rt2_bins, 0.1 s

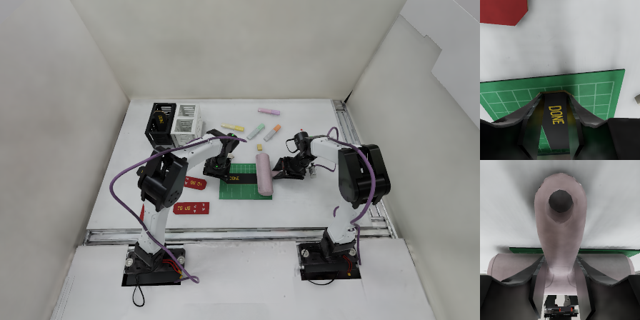R 318 -162 25, 1 36 -93, -100 1 0, 29. L 319 63 22, 3 16 -99, 99 -17 0, 24. Camera -110 19 852, 52 -3 -85, -4 -100 0

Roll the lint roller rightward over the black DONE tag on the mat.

0 128 122 133 131 128 129 255 128 127 135 128 127 128 186
